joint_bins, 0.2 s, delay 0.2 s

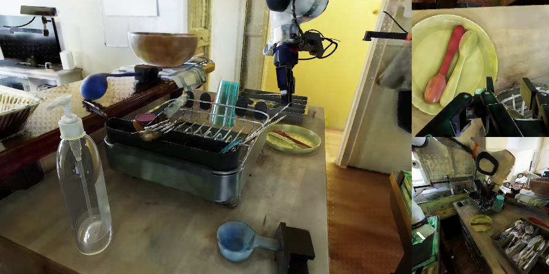R joints 3 14 -34 -115 24 100 -34, 447 -163 143, -23 45 -86, 18 89 41, 35. Camera 386 601 373, 35 -83 -44, -92 -40 3

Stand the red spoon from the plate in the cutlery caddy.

128 140 126 137 124 127 147 103
